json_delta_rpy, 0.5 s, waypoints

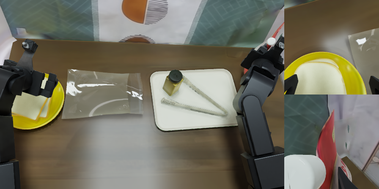R 558 -331 190, 84 -51 -20, -53 -85 -2, 18. L 502 357 105, 53 -18 -83, -34 -94 -1, 99. Camera 138 115 760, 42 -9 -90, -4 -100 8

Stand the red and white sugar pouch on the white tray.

{"right": {"position": {"x": -20.8, "y": 37.1, "z": -2.8}, "rotation": {"roll": 5.5, "pitch": 1.3, "yaw": 23.5}, "grip": 0.00}, "left": {"rotation": {"roll": 0.0, "pitch": 0.1, "yaw": 0.0}, "grip": 1.00}}
